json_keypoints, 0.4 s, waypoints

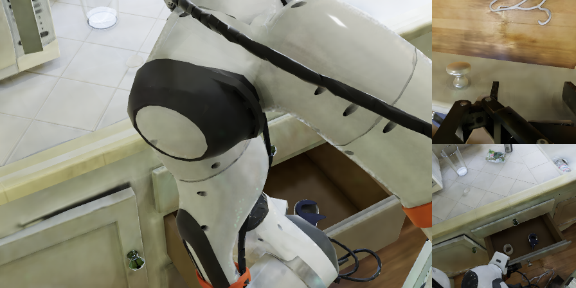R 283 -97 -257, -4 -30 -95, 42 86 -29, 74. Camera 40 468 757, 37 -57 -73, -84 -55 0
{"arm": {"points": [287.9, -60.4, -142.7, 263.3, -137.4, -243.1, 302.6, -56.1, -270.7]}}

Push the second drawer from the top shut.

{"arm": {"points": [341.8, -86.0, -146.4, 332.1, -173.2, -240.8, 372.2, -93.5, -271.5]}}
